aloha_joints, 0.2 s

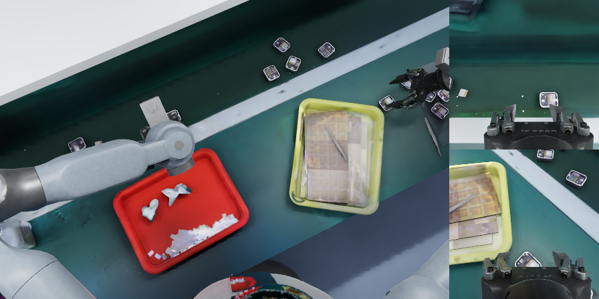R joints 20 35 -80 39 48 10 -69, 560 -478 58, 18 45 -88, 93 -37 0, 70. L joints 143 49 -95 -111 -148 -11 -71, 519 171 122, 47 17 -87, 34 -94 0, 56. Camera 123 40 1197, 28 -3 -96, -11 -99 0
[2.490, 0.860, -1.651, -1.933, -2.590, -0.194, -1.241, 0.54, 0.358, 0.609, -1.393, 0.675, 0.829, 0.166, -1.202, 0.68]

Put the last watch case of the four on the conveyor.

[2.490, 0.860, -1.651, -1.933, -2.590, -0.194, -1.241, 0.55, 0.342, 0.610, -1.389, 0.621, 0.840, 0.216, -1.238, 0.68]
